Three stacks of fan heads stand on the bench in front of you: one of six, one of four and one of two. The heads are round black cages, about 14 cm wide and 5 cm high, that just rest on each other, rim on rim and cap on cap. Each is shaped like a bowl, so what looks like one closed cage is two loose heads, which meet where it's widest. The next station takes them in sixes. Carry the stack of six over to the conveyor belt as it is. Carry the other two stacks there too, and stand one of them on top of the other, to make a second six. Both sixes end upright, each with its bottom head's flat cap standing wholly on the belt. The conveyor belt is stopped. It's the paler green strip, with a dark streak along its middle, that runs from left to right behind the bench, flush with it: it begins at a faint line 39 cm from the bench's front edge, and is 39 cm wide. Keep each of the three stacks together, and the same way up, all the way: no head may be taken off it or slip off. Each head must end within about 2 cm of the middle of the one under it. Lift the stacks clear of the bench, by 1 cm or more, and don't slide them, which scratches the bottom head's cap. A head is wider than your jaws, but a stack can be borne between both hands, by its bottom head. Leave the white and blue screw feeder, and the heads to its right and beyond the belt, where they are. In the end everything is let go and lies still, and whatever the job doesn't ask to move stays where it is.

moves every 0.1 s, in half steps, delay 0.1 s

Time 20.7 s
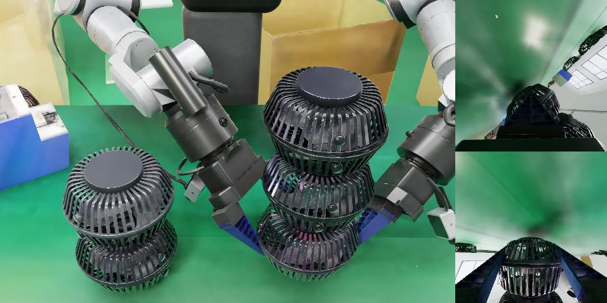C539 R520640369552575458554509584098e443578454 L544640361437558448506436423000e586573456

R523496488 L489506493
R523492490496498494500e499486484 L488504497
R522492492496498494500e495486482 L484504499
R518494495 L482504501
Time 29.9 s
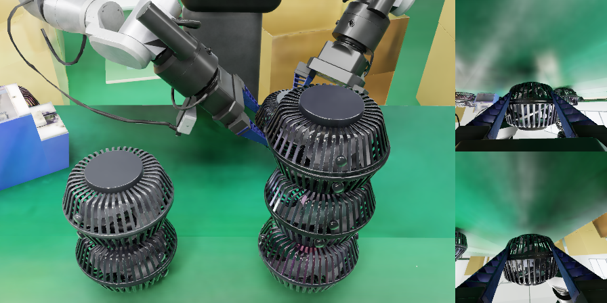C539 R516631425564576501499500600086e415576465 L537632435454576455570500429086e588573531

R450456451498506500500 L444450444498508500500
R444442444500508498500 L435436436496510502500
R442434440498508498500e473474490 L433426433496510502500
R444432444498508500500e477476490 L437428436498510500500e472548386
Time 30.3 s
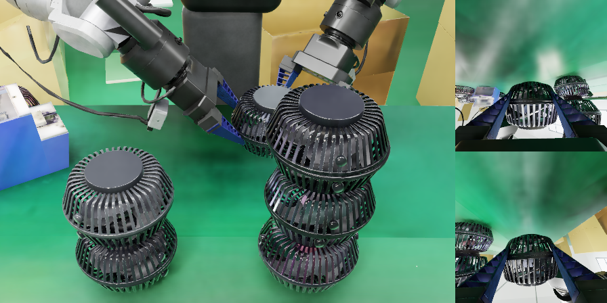C539 R504621415564576498504499600086e409570462 L526621423452577458566501425086e585583513

R444428444498508498500 L437424436496510500500e469536378
R444428444498508498500 L437422436496508502500
R444430444500508500500 L438426438496510502500
R444430444500508500500 L438428438498510502500
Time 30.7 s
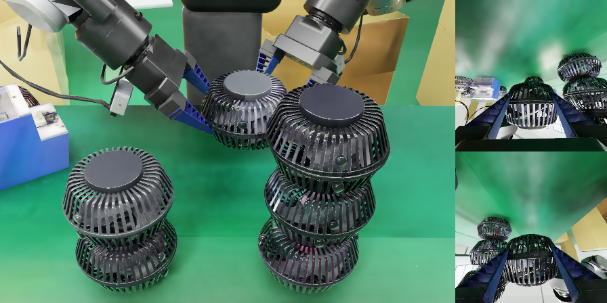C539 R492606404564576494510500600086e404563459 L515607411449576460562500421086e580588488

R442432444498506498500 L436430438498508500500
R440434442498506498500 L434430438498508500500e485460369
R438438440500508498500 L433436437500510500500e491448376
R438440438498508498500 L433440433498510500500
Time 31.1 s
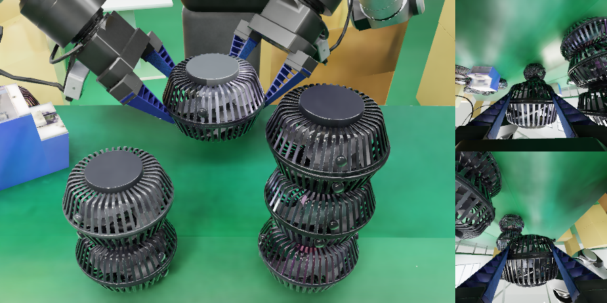C539 R479593392564576490514500599086e402556455 L502593398447577463557500418086e575582464

R444456446498508498500 L438456442500508500500
R451468453500508498500e507484481 L444470450500506500500e481452433
R455476457502506498500e511486479 L449478455500506500500e490452443
R457482453500506498500 L450486451500506500500
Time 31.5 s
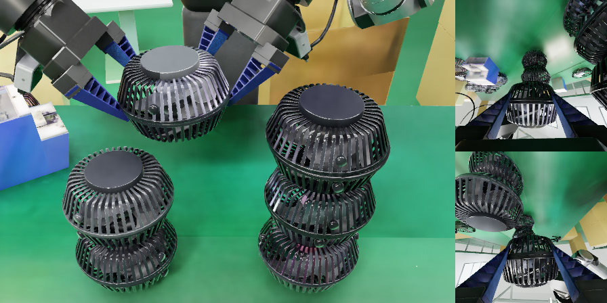C539 R468586382564576487519500598086e402550451 L491586387446577465554499416086e569573448

R453490453500506498500 L448494451500506500500
R457492457500506498500 L449496455500506500500
R476494472 L466498470
R482494477 L472500478502504500500e490474479
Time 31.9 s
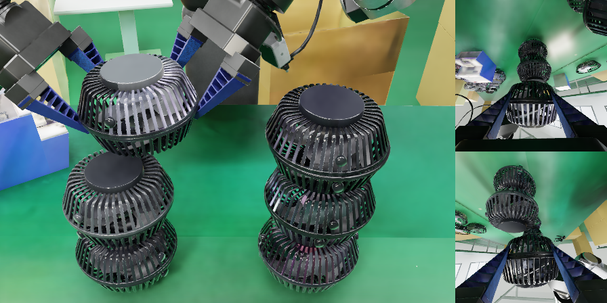C539 R459585374563576485523500597086e403547447 L482585378445577467551499414086e563567440

R480496477500502498500 L470500478e492472478
R482494477 L472496478
R487496483500502498500 L475498484500504502500
R491496487 L479498487
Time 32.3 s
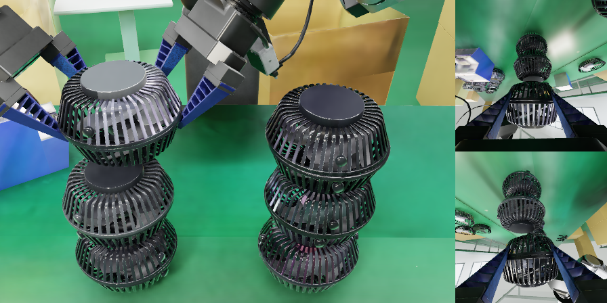C539 R455585370563576484525500597086e405544445 L478585374445577468549500413086e561563437

R495496488 L481498491
R499496492 L486498495e503482490
R500498494 L486498495e507482487
R499496492498502498500 L488496495
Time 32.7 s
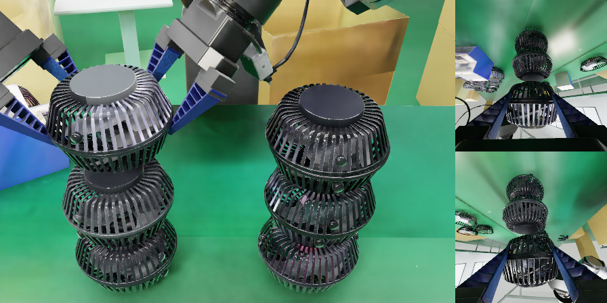C539 R453585368563576483525500597086e406543444 L476585372444577469549500413086e560560436

R499496492 L486496495500504500500
R495496492 L486496495
R495496492 L486494497
R502496496 L490496499
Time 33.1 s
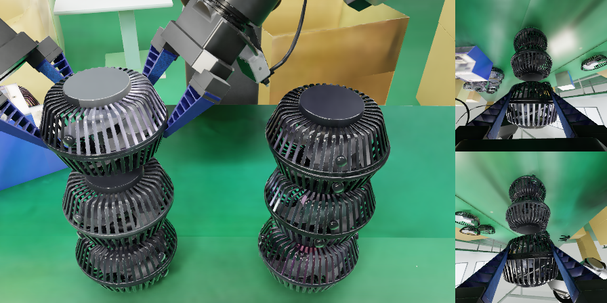C539 R451585367563576482526501597086e406543443 L474585370444577469548500412086e560558434

R504496498 L492498501
R506496500 L492498503e506494498
R506496500 L492496503e506494498
R506496500 L492496503
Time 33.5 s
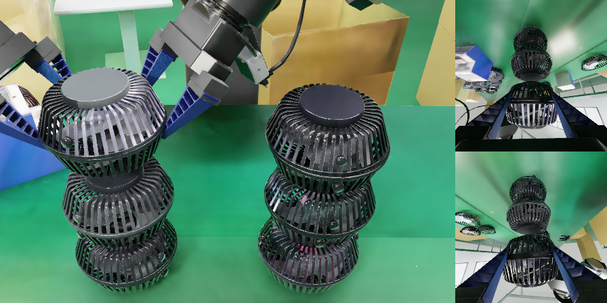C539 R451585367563576482526501597086e407542443 L474585370445577469548500412086e560558434

R506496500 L492496503
R506496500 L492496503
R506496500 L492496503
R506496500 L492496503
R506496500 L492496503
R506496500 L492496503
R506496500 L492496503
R504502500 L492502503
R504508500 L492508503
R504516500 L494516502
R504518500 L494518502
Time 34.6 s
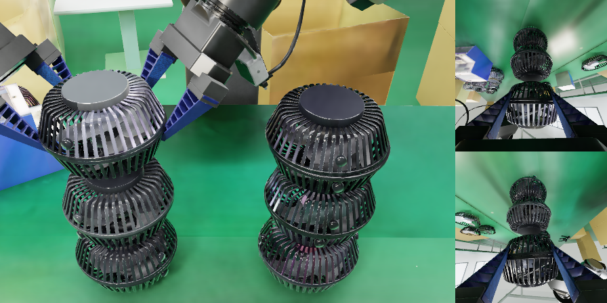C539 R451587367563576482526501597086e407543443 L474587370444577469548500412086e560558434

R504514500 L494514502
R504512500 L494512502
R504512500 L494512502
R504512500 L494512502e510498499
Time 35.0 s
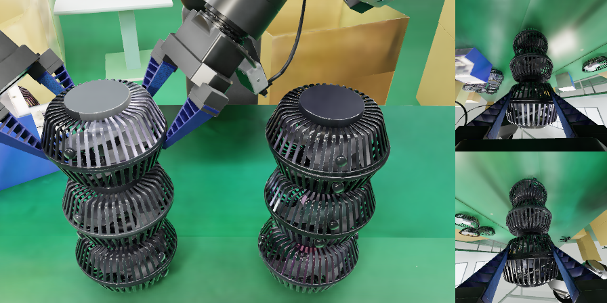C539 R451590367563576482526501597086e407544443 L474590370444577469548500412086e561559435

R506508500 L494510502e512494497
R506508500 L496508502
R504510500 L494508502
R504508500 L494506502
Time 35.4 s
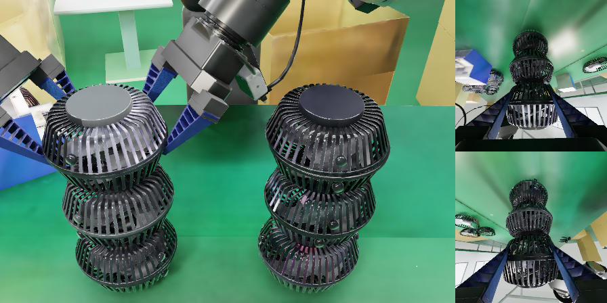C539 R451592366563575482526502597086e407545443 L474592370444577469548499412086e562559435

R504504502 L496504504
R504502502 L496502504
L496502504
L496502504
L496502502
L496502502
L496502504
L496502504
L496502504
L496502502
L496500502
R494502500 L504502506
R486504501 L513506507
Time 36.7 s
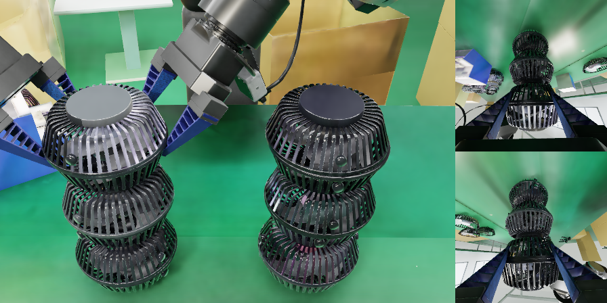C539 R452592367564575482526501597086e408545443 L474592370444577470547500412086e563560435

R474502502 L523502510
R464500505 L531500514
R446490508500502500517 L540486525500498500517
R432482509500502500517 L549474535500498500517
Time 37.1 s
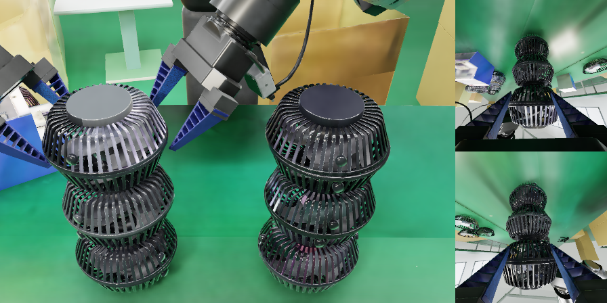C539 R446592368564575483524501597093e407543443 L479591375443577470547500412093e568561437

R434474507500504502510 L545460537498500500509
R442468506 L539452539
R456470505 L526454530
R468474502 L517462521
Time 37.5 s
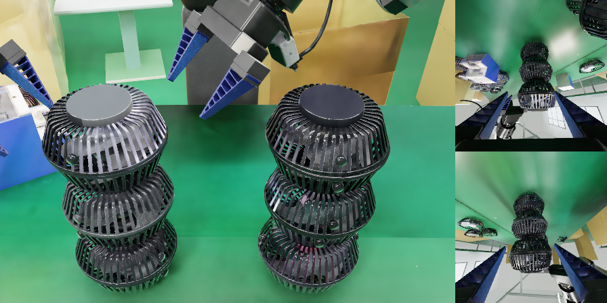C539 R436587370564575483525501597102e405539443 L486582383443576470547500412102e575561439

R482486501 L509480509
R488494499 L504492500
R492498499 L504500496
R492498499 L504500496
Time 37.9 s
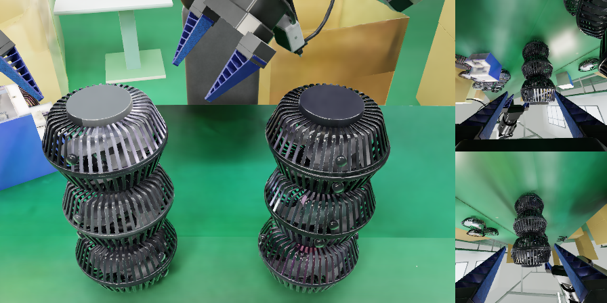C539 R434585370564575483525501597102e404538443 L487580384443576470547500412102e576560439

R492498501 L504500496
R492498501 L504500498
R494500500 L504500498
hold
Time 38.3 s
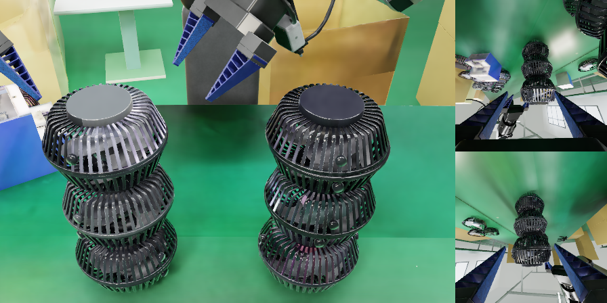C539 R434585370564575482526501597102e404537444 L487580384443576469547500412102e577560439

hold
hold
hold
hold
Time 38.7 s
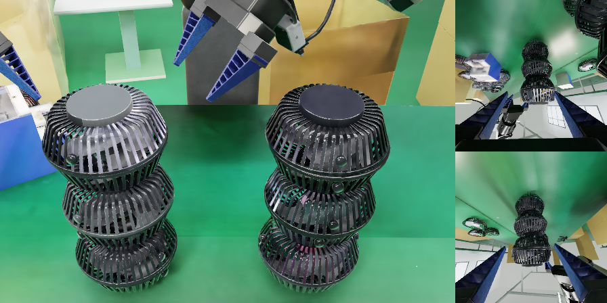C539 R434585370564575482526501597102e404537444 L488580384443576469547500412102e577560439

hold
hold
hold
hold
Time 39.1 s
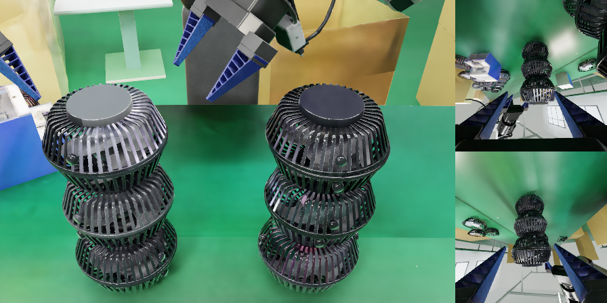C539 R434585370564575482526501597102e404537444 L488580384443576469547500412102e577560439

hold
hold
hold
hold
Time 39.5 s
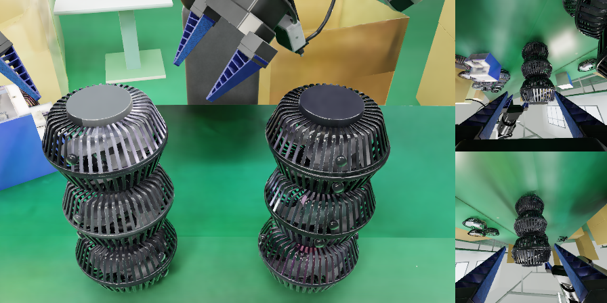C539 R434585370564575482526501597102e404537444 L488580384443576469547500412102e577560439

done
